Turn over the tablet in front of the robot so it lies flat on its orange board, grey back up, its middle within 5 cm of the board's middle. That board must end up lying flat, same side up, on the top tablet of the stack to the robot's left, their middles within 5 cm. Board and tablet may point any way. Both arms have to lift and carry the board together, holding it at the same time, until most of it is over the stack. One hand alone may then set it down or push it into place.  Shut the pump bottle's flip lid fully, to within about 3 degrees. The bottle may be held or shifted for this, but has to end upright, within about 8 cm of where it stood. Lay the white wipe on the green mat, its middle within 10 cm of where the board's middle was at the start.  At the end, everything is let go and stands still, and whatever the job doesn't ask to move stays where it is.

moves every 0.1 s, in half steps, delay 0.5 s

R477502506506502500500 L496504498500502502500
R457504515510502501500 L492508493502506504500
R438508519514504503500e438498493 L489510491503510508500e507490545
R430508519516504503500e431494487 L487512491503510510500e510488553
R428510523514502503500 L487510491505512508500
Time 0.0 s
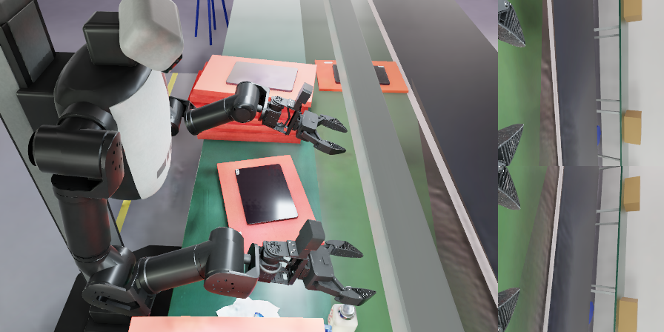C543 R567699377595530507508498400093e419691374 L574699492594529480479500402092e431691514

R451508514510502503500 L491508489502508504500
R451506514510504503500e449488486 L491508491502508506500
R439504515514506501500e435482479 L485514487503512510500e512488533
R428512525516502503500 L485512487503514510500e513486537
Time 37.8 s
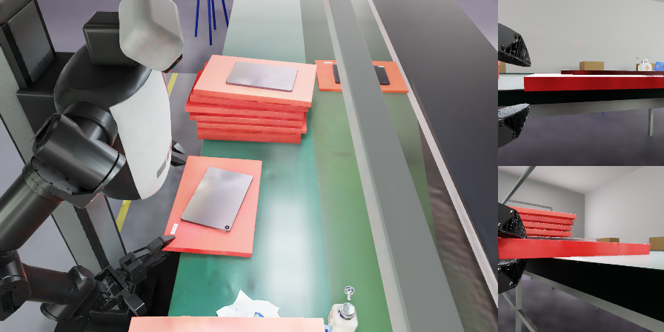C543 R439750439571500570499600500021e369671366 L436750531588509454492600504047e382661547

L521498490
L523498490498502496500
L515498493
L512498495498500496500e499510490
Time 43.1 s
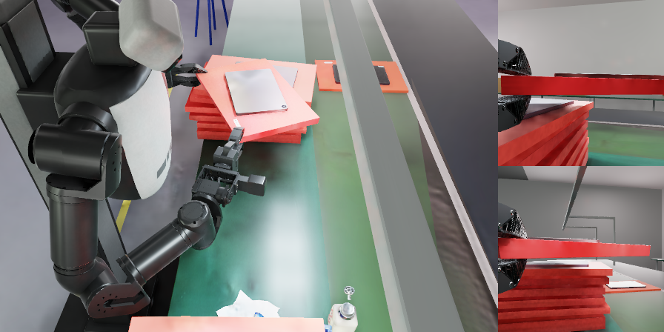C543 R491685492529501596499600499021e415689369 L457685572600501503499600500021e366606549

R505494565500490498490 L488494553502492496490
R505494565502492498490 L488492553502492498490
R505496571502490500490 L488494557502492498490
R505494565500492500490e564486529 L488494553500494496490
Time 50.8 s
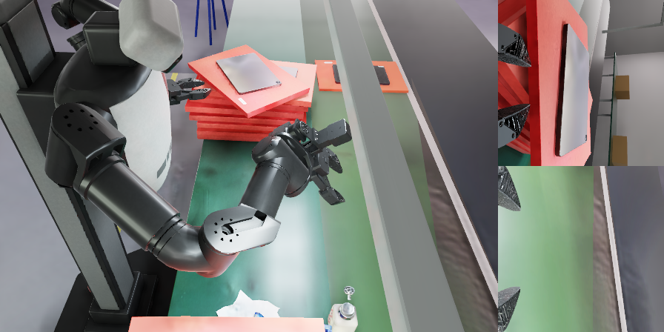C543 R560695436566575505491514401091e479644354 L459695567581520555555503417047e364619548

R492518441486504495500 L498504502
R494524427484506495500 L498502502
R494518451488504499500 L496502502
R492518453490504499500 L496502504
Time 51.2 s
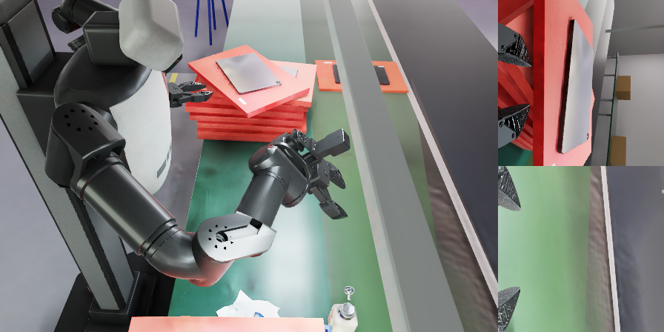C543 R560697424568573496488506401091e476644350 L460698566581520555556500417047e363622547

R492518441486506495500 L498502504
R492524427484508495500
R492520453490504497500
R492518451490504499500
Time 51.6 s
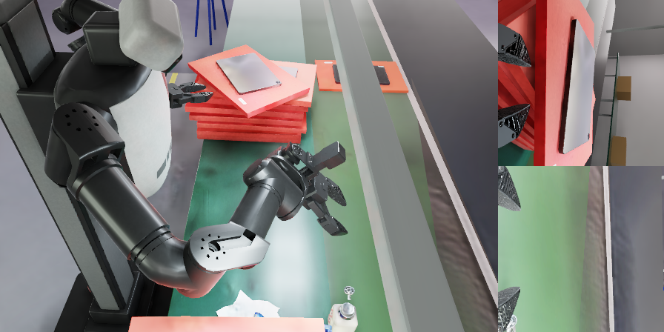C543 R559701413570570487484497401091e473644345 L460698566581520555556500417047e363622547

R493520439486506497500
R491522431484506497500
R492520451490504497500
R493514457492504497500
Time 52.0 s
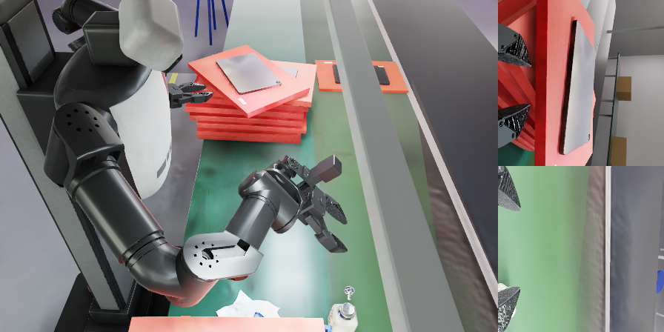C543 R558705401571566478480488403091e470644342 L459698567581520555556500417047e363622547

R493514461492504497500
R495512463492504497500
R496510472494502500500
R498508474494502500500
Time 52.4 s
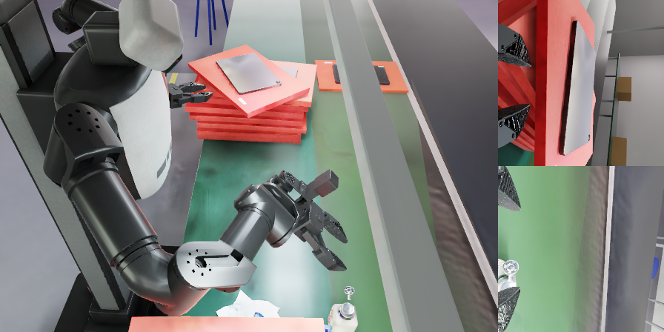C543 R557708390572562469477480405091e467645339 L459698567581521555556500417047e363622547

R498506478
R497506482496502500500
R497506484
R499506484496502498500
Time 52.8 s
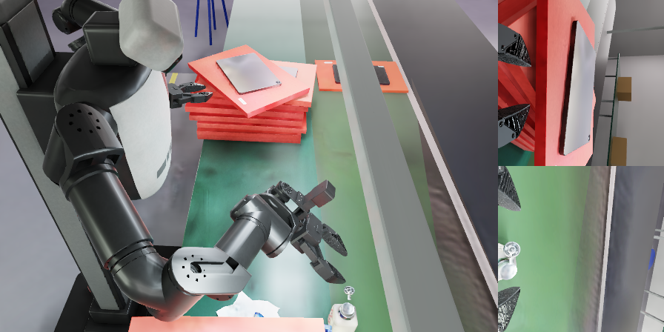C543 R556710383572560465474476406091e465645337 L459698567581521555556500417047e363622547

R497506484
R497504488
R499500492
R500498498
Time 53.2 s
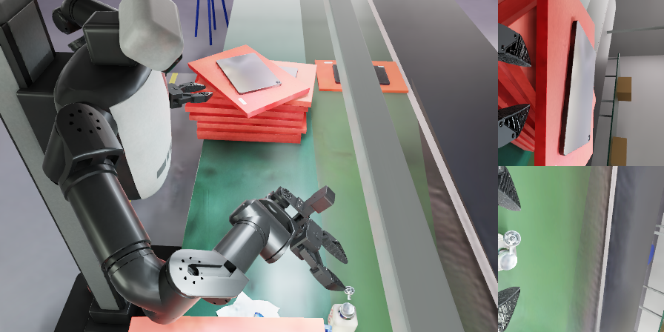C543 R555712380572559463473474407091e464645336 L459698567581521555556500417047e363622547

hold
hold
R502502500 L504500502
R504506498 L508500505
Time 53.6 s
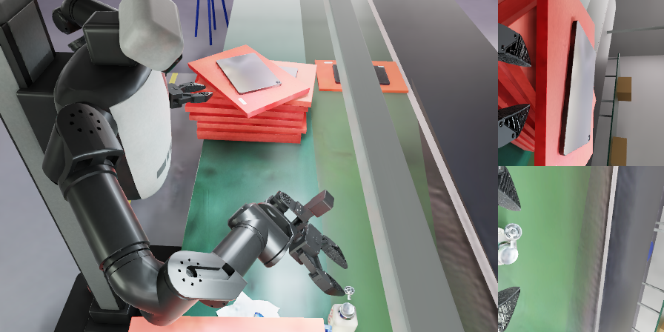C543 R555712377572558461472472408091e463645335 L459698567581521555556500417047e363622547

R508516495 L513498509
R513524493 L519496512
R513530489 L519496508
R515532489 L516494505
R513530489 L514494505
